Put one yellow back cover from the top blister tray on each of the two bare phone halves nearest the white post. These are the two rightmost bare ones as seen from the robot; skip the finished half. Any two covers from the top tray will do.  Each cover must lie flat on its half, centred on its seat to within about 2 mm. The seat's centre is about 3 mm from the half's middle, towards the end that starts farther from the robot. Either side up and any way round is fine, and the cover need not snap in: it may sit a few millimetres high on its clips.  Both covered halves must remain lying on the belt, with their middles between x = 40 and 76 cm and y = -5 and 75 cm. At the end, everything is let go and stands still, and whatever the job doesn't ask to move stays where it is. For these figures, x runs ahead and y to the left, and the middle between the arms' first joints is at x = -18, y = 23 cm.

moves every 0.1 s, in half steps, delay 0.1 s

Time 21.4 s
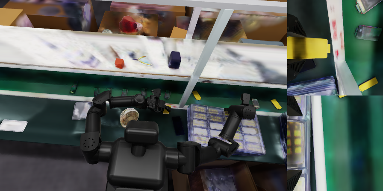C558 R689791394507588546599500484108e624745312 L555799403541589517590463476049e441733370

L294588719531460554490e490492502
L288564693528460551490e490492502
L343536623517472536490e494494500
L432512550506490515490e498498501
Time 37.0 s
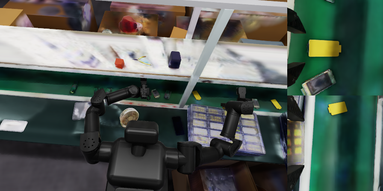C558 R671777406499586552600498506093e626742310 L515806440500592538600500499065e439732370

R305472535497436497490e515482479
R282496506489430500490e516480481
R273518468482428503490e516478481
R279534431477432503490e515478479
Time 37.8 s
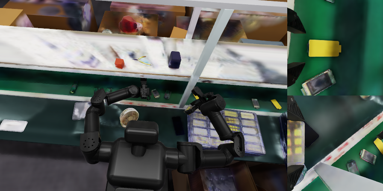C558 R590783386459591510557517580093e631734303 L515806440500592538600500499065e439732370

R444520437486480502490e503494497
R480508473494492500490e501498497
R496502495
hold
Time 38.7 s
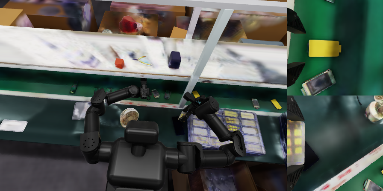C558 R582786379458591501547521586093e631734303 L515806440500592538600500499065e439732370

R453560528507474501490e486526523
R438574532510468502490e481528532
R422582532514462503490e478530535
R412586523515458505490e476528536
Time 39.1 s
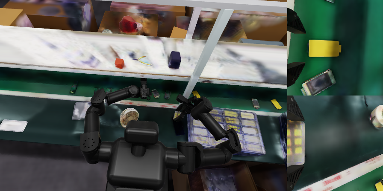C558 R573798385457590499530515594093e629738307 L515806440500592538600500499065e439732370

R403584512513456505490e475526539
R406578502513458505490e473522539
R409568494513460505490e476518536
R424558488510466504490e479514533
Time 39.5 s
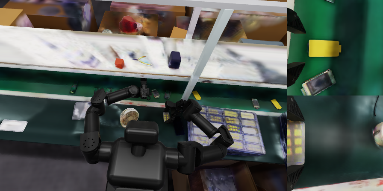C558 R552816387455589495495503600093e624743314 L515806440500592538600500499065e439732370

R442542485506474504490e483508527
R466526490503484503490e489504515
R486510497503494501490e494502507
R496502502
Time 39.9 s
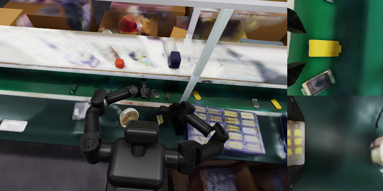C558 R544822385454588492483500599093e621745318 L515806440500592538600500499065e439732370

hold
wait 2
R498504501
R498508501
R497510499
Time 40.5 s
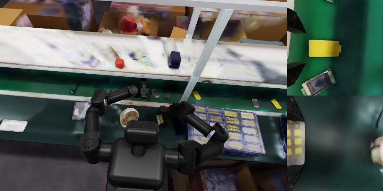C558 R544823385454588492483499599093e621745318 L515806440500592538600500499065e439732370

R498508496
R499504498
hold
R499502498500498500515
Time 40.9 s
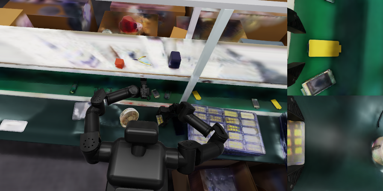C558 R544823385454588492483500599093e621745318 L515806440500592538600500499065e439732370

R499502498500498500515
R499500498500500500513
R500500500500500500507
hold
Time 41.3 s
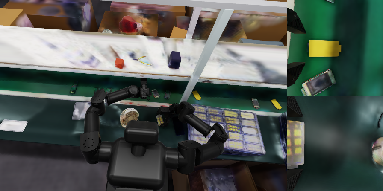C558 R544824385454588492482499598108e621745318 L515806440500592538600500499065e439732370

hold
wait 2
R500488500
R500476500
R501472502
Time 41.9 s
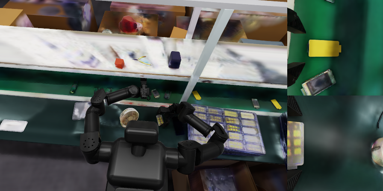C558 R543822385454588492482500598108e621745318 L515806440500592538600500499065e439732370

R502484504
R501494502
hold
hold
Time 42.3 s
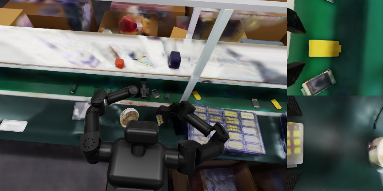C558 R544820385454588492482499598108e622744318 L515806440500592538600500499065e439732370

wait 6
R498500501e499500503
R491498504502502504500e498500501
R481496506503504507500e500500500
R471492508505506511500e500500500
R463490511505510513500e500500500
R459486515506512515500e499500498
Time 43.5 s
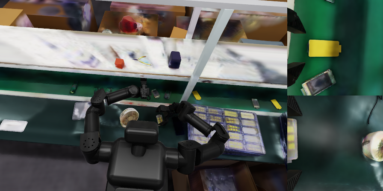C558 R538818388447585498488495599108e622744318 L515806440500592538600500499065e439732370

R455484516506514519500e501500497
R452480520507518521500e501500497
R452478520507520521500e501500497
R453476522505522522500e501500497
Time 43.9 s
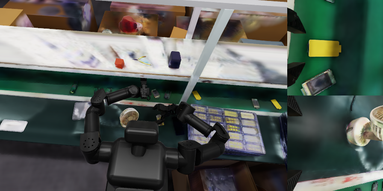C558 R528812393435575510503489599108e622743318 L515806440500592538600500499065e439732370

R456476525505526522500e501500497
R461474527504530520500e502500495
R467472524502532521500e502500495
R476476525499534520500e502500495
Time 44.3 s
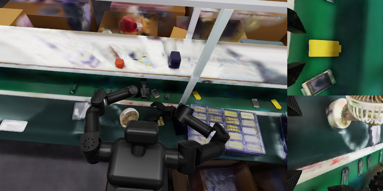C558 R520806400428564528527488596108e622743317 L515806440500592538600500499065e439732370

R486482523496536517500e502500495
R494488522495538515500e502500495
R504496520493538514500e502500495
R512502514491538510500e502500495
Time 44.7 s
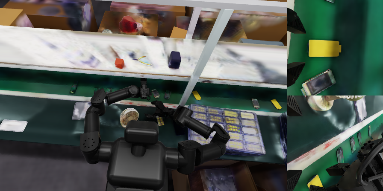C558 R519802406432556547554495584108e623743316 L515806440500592538600500499065e439732370

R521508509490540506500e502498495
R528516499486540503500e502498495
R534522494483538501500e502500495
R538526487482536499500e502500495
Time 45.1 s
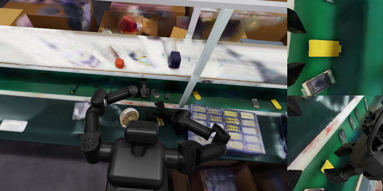C558 R524804407445559559574503567108e623743315 L515806440500592538600500499065e439732370

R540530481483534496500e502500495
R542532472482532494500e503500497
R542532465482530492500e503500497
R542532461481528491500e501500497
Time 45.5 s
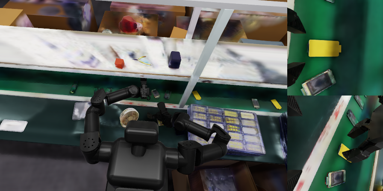C558 R534811403465569563590507542108e624743314 L515806440500592538600500499065e439732370

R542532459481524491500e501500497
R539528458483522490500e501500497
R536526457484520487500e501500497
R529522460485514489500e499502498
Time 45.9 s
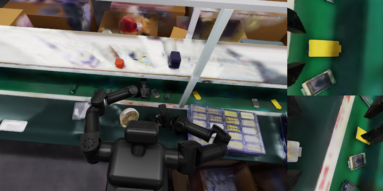C558 R543816394482580558597504525108e624743314 L515806440500592538600500499065e439732370

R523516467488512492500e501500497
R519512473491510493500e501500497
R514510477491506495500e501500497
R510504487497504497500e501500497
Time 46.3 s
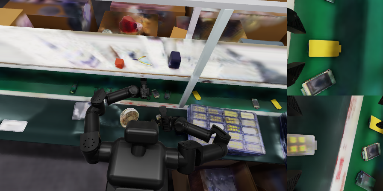C558 R548819389490584553598500518108e624743314 L515806440500592538600500499065e439732370

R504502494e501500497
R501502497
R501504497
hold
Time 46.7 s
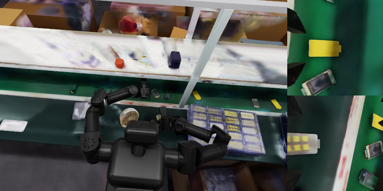C558 R548819388491584553598500517108e624743313 L515806440500592538600500499065e439732370

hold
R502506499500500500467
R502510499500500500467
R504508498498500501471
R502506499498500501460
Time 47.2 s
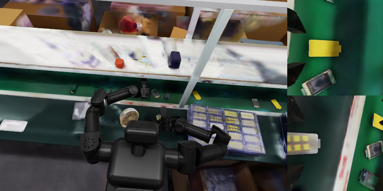C558 R548820388490585553598500517079e624743313 L515806440500592538600500499065e439732370

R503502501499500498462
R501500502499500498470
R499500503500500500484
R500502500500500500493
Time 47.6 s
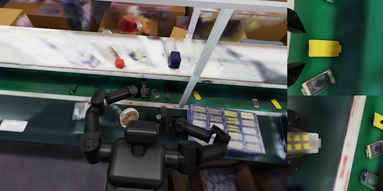C558 R548820388491585552598500517049e624743313 L515806440500592538600500499065e439732370

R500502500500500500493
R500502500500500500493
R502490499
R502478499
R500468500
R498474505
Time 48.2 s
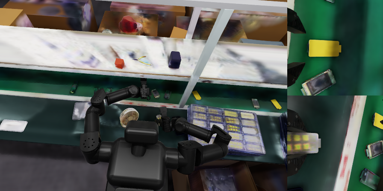C558 R549818387491585552599500517049e625742313 L515806440500592538600500499065e439732370

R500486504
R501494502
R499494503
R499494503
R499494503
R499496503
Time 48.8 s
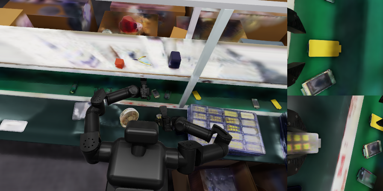C558 R549816388491585552598500517049e625741313 L515806440500592538600500499065e439732370

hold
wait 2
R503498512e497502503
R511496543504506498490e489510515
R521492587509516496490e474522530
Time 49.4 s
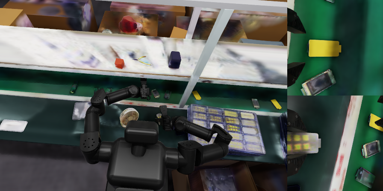C558 R550816391492584553599499516049e623743315 L515806440500592538600500499065e439732370

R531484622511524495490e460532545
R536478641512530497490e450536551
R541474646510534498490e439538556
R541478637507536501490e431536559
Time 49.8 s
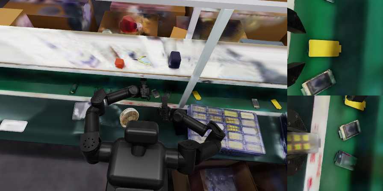C558 R557812417506580559600495496049e615748324 L515806440500592538600500499065e439732370

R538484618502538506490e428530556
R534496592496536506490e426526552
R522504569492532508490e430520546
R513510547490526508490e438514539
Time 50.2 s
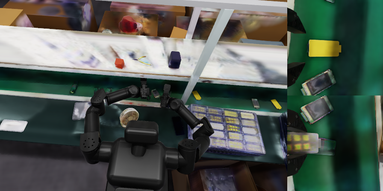C558 R565811437518582555596498471049e602754334 L515806440500592538600500499065e439732370

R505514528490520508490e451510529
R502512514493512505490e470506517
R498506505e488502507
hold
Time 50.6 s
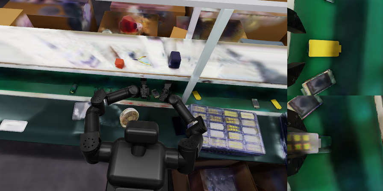C558 R565812441520585549593500462049e594755338 L515806440500592538600500499065e439732370

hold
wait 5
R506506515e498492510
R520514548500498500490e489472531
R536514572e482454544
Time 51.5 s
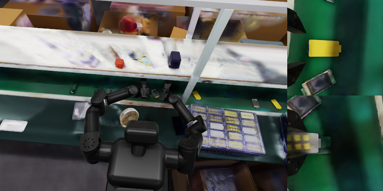C558 R566815445519585549593501463049e593753340 L515806440500592538600500499065e439732370

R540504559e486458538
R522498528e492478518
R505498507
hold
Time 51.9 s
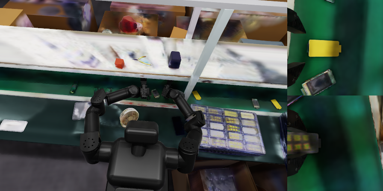C558 R571815452520585549593500463049e591748345 L515806440500592538600500499065e439732370

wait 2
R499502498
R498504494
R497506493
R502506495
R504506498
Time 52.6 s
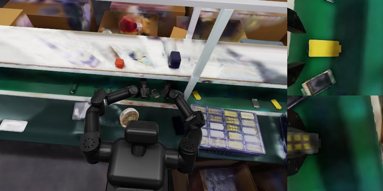C558 R570816452519585549593500463049e591748345 L515806440500592538600500499065e439732370

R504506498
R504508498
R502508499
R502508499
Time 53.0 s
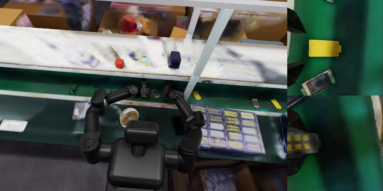C558 R571817452520585549593500463049e591749345 L515806440500592538600500499065e439732370

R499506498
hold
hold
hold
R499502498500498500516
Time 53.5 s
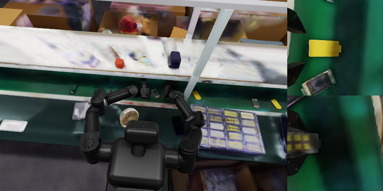C558 R571817452520585549593500463049e591749345 L515806440500592538600500499065e439732370

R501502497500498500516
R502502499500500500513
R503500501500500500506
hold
